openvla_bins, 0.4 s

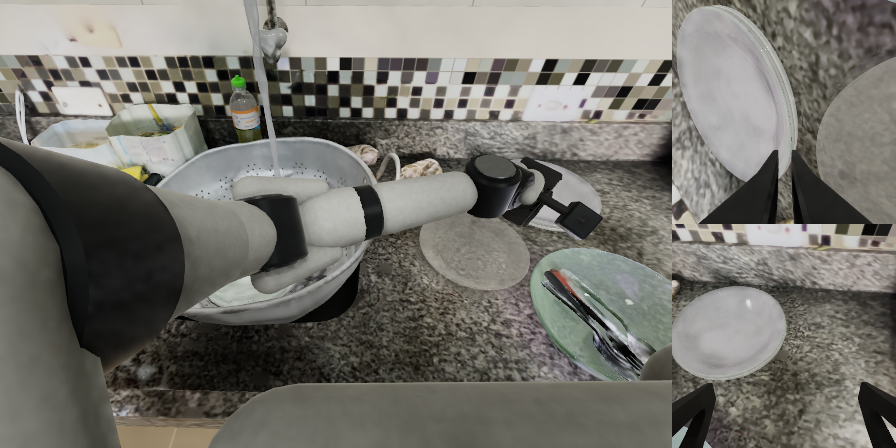R 575 -56 462, -8 -30 95, 100 -7 7, 89. L 346 -31 607, 51 25 82, -60 79 13, 8. Base. Camera 509, 0 -70 -72

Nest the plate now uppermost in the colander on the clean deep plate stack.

128 128 128 128 128 128 252 74 104 96 136 147 136 125 128 128 128
